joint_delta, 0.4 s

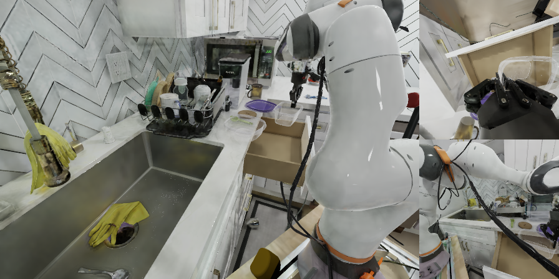R joints -23 32 -28 -84 16 112 -71, 499 -487 61, -3 0 -100, -30 95 1, 12. Camera -62 405 425, 72 -48 -51, -55 -83 0

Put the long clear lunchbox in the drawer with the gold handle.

R469590550458541639446488
